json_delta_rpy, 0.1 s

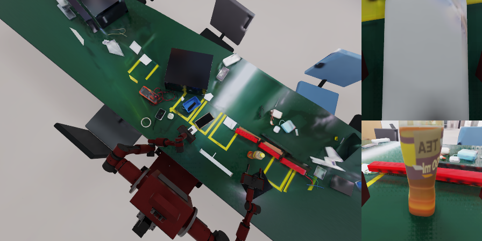R 556 -440 133, 93 34 -13, 34 -94 -1, 92. L 484 138 29, 46 -8 -89, -17 -99 1, 92. Camera 288 94 1472, 15 12 -98, 62 -79 0

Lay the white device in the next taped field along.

{"left": {"position": {"x": -0.2, "y": -0.2, "z": -0.4}}}
